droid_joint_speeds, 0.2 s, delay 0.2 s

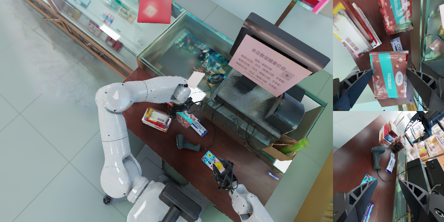R joints 10 -7 -53 -130 2 1 6, 317 -110 186, 40 69 -60, 74 14 65, 54. L joints -31 -49 55 -93 136 -8 54, 421 204 211, -5 -19 -98, 96 -28 1, 86. Camera 111 84 1276, 24 18 -95, 60 -80 0

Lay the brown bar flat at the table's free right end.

[-0.07, -0.69, 0.22, 0.36, -0.68, -0.33, -0.57, 0.39, -0.01, 0.06, -0.15, -0.34, -0.29, -0.30, -0.22, 0.22]
